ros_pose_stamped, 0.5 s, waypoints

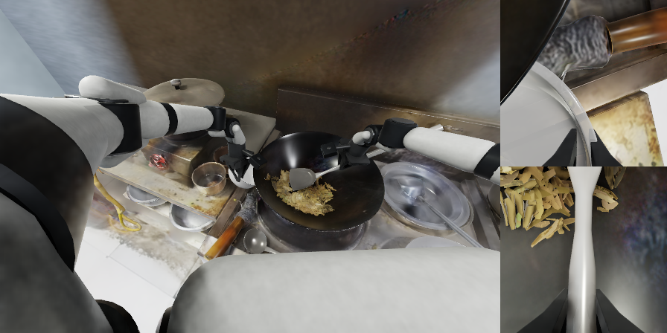R 521 -275 174, 14 9 -99, 99 2 15, 16. L 485 97 173, -35 0 -94, -69 67 26, 7. Base. Camera 65 55 678, 68 0 -73, -3 -100 -3
right_pose: {position: {x: 0.5208, y: -0.2750, z: 0.1743}, orientation: {x: 0.694, y: 0.715, z: 0.083, w: 0.019}}
right_gripper: {position: 0.0156}
left_pose: {position: {x: 0.4848, y: 0.0968, z: 0.1729}, orientation: {x: 0.397, y: -0.901, z: -0.074, w: 0.161}}
left_gripper: {position: 0.0073}
base: {forward: 0.0000, left: 0.0000, turn_left: 0.000}

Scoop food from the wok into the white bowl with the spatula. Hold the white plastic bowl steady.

right_pose: {position: {x: 0.5478, y: -0.3046, z: 0.2374}, orientation: {x: 0.694, y: 0.718, z: -0.026, w: 0.051}}
right_gripper: {position: 0.0000}
left_pose: {position: {x: 0.4857, y: 0.0973, z: 0.1735}, orientation: {x: 0.397, y: -0.901, z: -0.074, w: 0.161}}
left_gripper: {position: 0.0000}
